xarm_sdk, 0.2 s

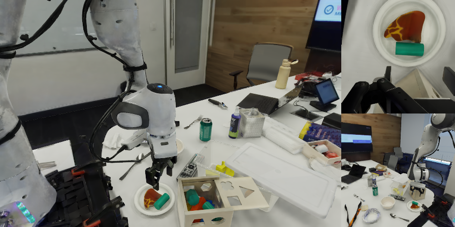R 384 -49 121, 1 1 -100, 91 42 1, 74. Camera 137 -514 651, 46 76 -45, 86 -51 0
arm.set_servo_cartesian([384.1, -49.4, 121.1, 179.3, -0.3, 114.6])
arm.set_gripper_position(715)

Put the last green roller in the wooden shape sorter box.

arm.set_servo_cartesian([380.1, -47.1, 85.6, 179.8, -0.2, 115.4])
arm.set_gripper_position(707)
